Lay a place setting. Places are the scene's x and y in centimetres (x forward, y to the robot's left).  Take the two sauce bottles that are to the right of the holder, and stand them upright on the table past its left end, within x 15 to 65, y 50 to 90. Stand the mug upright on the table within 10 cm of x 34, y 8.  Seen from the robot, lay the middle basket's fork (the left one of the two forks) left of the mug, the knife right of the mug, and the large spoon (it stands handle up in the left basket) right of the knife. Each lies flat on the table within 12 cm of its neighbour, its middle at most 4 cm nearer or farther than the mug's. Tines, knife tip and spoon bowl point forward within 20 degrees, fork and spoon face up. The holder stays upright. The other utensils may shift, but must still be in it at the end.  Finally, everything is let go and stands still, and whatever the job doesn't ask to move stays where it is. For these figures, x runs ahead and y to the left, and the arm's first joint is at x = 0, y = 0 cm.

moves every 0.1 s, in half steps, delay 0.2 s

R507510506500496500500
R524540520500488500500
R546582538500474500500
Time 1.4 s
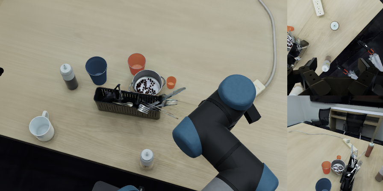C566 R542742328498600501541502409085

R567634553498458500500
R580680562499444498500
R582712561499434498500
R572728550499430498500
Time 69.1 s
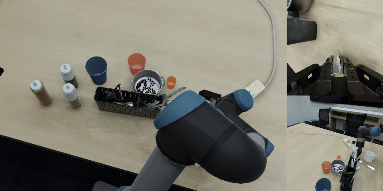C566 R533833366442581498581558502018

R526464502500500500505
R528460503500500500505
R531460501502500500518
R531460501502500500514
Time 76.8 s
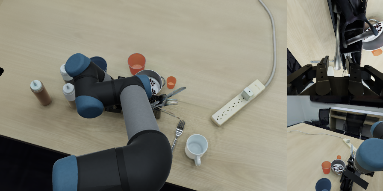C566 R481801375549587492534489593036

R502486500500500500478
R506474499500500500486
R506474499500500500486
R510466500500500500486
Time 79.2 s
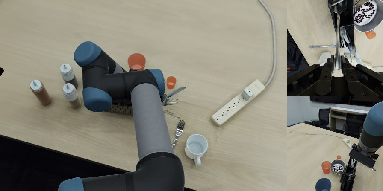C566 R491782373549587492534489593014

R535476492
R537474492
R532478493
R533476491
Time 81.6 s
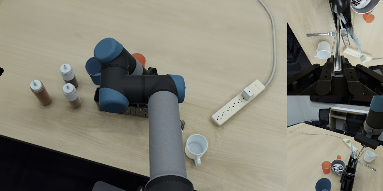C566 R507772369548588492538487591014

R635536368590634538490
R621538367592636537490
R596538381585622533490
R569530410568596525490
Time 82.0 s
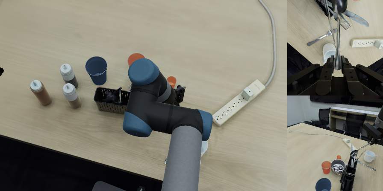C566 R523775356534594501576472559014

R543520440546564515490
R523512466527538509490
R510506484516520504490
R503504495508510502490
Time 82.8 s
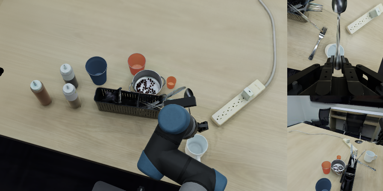C566 R533779342527594519596471505014

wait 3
R510510500
R533536498497506503490
R568574490498512510490
R607620474496522516490
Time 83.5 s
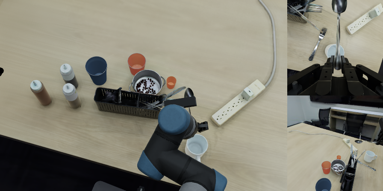C566 R533780342527594519596471505014

R639660453499532522490
R656692424500538525490
R624654431501532521490
R619660407505536522490
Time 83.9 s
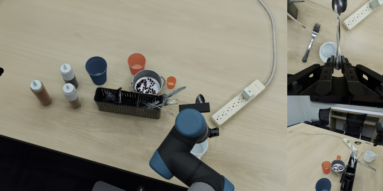C566 R545792340523596516597477497014

R605660388507538522490
R595662369511542523490
R579654361515544524490
R557632368516542520490
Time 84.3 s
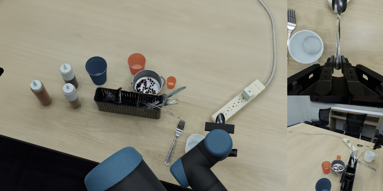C566 R561813330516598515597486482014

R536604385517538516490
R521572414512528511490
R509544445508518508490
R504524468505510505490
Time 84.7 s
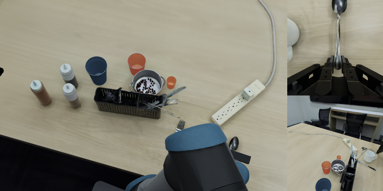C566 R569830314511598518593497464014

R502512484503506503490
R500506492
R499502496
hold
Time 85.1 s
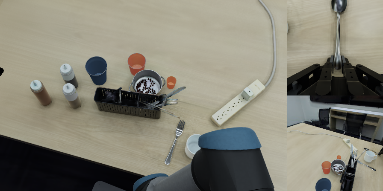C566 R570833309509597520591500459014

hold
hold
R500500500498500500520
R500500500498500500520
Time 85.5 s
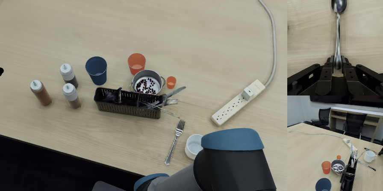C566 R570834308509597521591500458014

R500488500498500500520
R500476502500500500520
R501476502500500500512
R501468502
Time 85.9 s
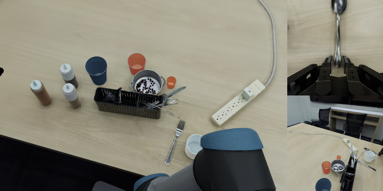C566 R569833308509597520591500458028

R503462503
R503468503
R504474501
R502484500
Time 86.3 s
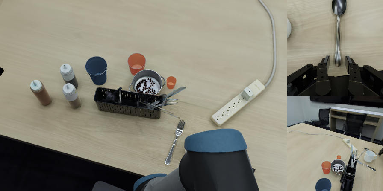C566 R569830308509598520591500458034

R502490500
R502494500
R504496501
R504498501
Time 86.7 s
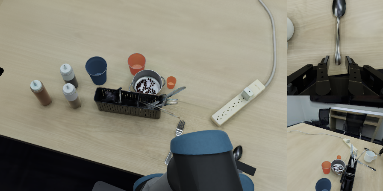C566 R569828308509598520591500458034

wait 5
R501500504500496500500
R505500514496488501500
R511500529492474500500
R516498551485458501500
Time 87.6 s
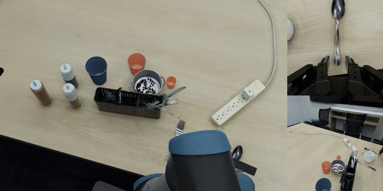C566 R570827309509597520591500458034

R521492575479442501500
R520482604473426500500
R513468633467410498500
R502452663464398497500
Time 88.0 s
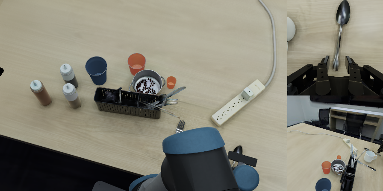C566 R572827314506598517596498473034

R481432691460386496500
R453410713458378494500
R420388730454372493500
R426406680465400494500
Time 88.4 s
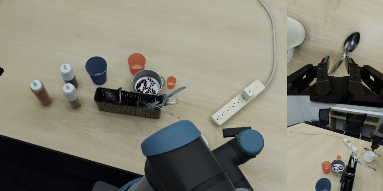C566 R574822332503600504599496514034

R399390681465398492500
R370374681465394490500
R388398640473416491500
R361380643470410489500
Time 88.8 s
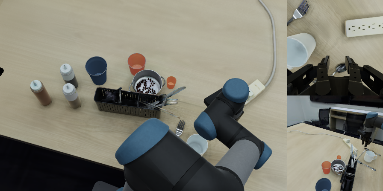C566 R565810356507599490582499557034

R335366639470406489500
R363392607476426490500
R341378604474420488500
R330372593474420488500
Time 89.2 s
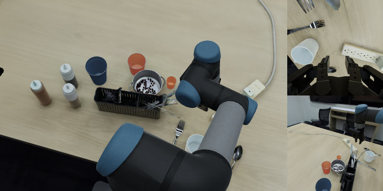C566 R552797373516597484558504581034

R319366584475418486500
R321370570475422486500
R341386552479434487500
R379414533484450490500
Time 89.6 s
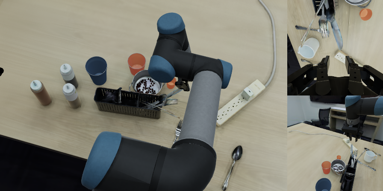C566 R530780387528594481525512596034

R419446520489468493500
R453470509493482496500
R474486504497490497500
R487494501
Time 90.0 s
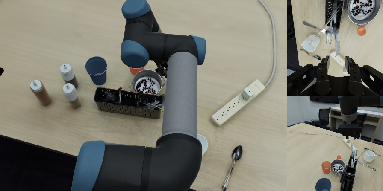C566 R515768392536591481503519598034

R494498501
R496500499
hold
hold
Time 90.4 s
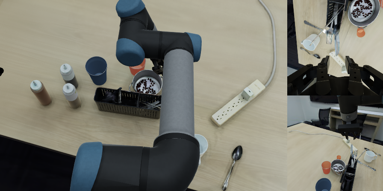C566 R513767392538591482500520598034

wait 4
R508520500
R528568496
R555628486
R574676473
R584694460
R574670456
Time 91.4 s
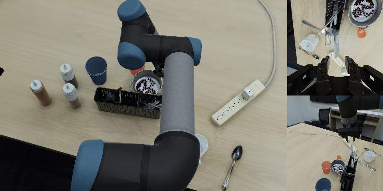C566 R515774392538591482500520598034

R554620466
R533574475
R518540486
R510520492
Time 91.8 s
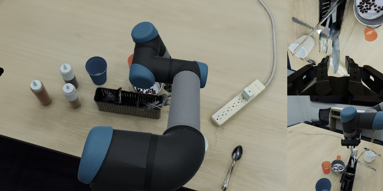C566 R523794388538591482500520598034

R505510495
R505504497
R502502499
hold
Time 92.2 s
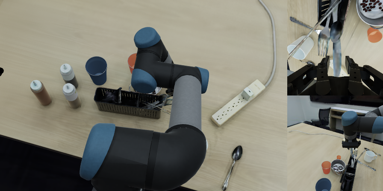C566 R525798386538591482500520598034

hold
hold
hold
R500498500500500500466
R500498500500500500466
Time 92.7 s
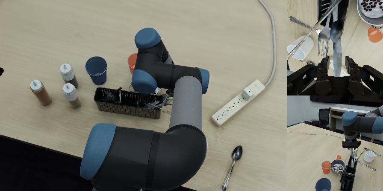C566 R525798386538591482500520598034

R500498500500500500466
hold
R508490502500500500480
R516480504500500500482
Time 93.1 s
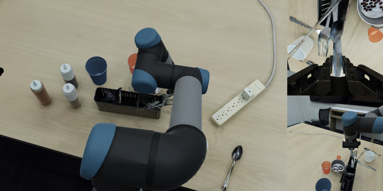C566 R525798386538591482500520598019

R519478505500500500482
R525470506500500500482
R529466509
R531464509
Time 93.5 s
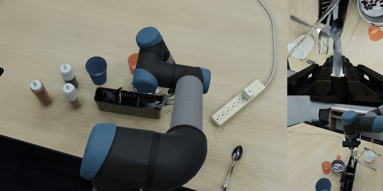C566 R526797386538591481500520598018

R525470508
R527468509
R527466509
R531462507
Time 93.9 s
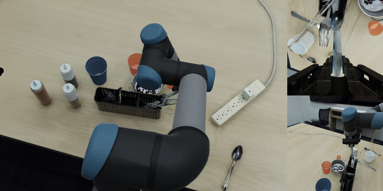C566 R530794387538591481500521598018

R525468506
R527466507
R527466509
R531464509
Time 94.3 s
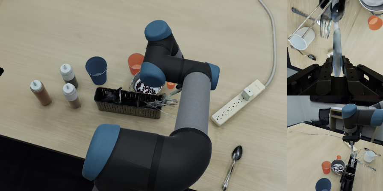C566 R533790388538591481500521598018

R525468508
R527468509
R527466507
R529462507
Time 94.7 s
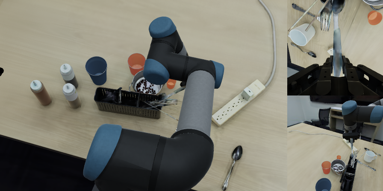C566 R536787388538591481500521598018

R525468506
R525466508
R527466509
R531462509
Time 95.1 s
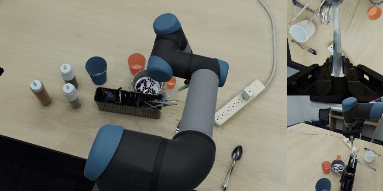C566 R539784389538591481500521598018

R525468506
R527466507
R527466507
R531462507
